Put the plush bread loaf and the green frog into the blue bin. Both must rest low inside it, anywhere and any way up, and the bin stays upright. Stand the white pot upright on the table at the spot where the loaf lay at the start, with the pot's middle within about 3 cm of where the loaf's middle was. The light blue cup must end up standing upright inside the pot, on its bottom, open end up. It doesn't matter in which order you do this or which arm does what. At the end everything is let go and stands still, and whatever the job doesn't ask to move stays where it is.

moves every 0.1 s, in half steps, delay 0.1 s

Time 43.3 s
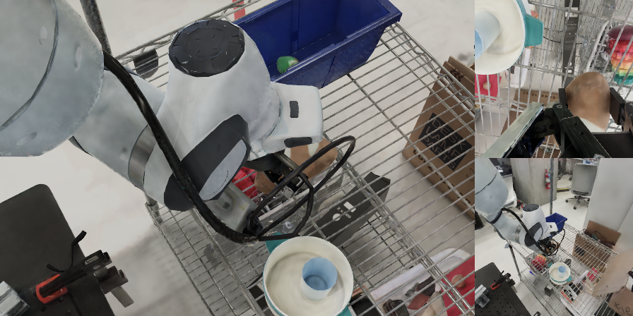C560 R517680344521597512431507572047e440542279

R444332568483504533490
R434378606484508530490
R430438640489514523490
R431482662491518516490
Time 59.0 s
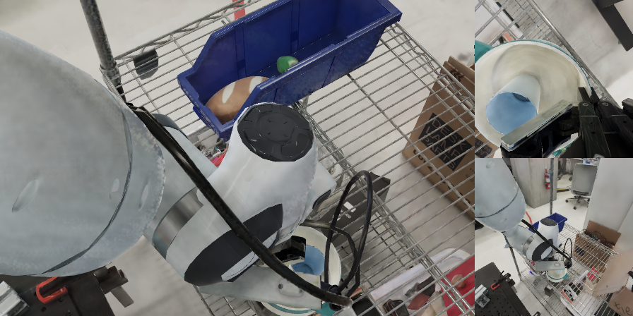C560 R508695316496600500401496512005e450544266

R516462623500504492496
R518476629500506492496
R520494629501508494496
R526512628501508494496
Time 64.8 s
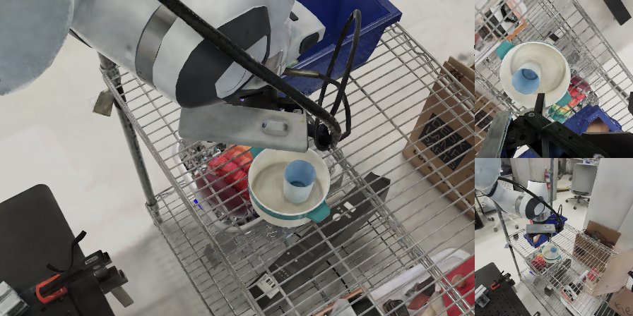C560 R505667348500600500401500513089e439537272

hold
hold
hold
hold
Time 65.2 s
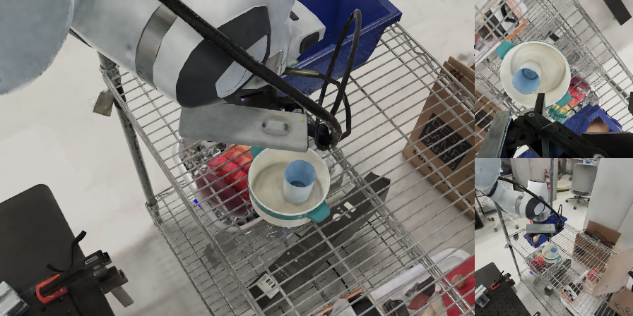C560 R505667348500600500401500513089e439537272

hold
hold
hold
hold
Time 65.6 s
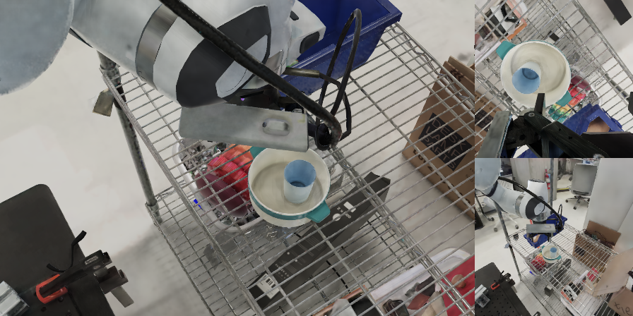C560 R505667348500600500401500513089e439537272

done
